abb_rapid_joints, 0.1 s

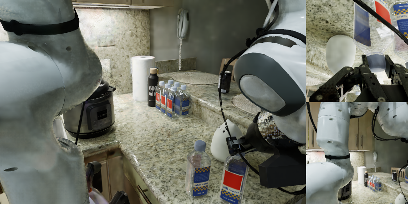R joints -61 4 27 -148 64 133 -140, 420 -125 394, 40 54 -74, -80 60 0, 31. Camera -62 -302 706, 64 68 -35, 72 -69 0
MoveAbsJ [-60.6,4.4,27.3,-148.2,64.3,133.3,-139.5], vmax, fine, tool0;
g_MoveTo 31.2;

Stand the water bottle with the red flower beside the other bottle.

MoveAbsJ [-60.5,6.1,27.2,-148.1,64.5,134.5,-140.4], vmax, fine, tool0;
g_MoveTo 0.0;
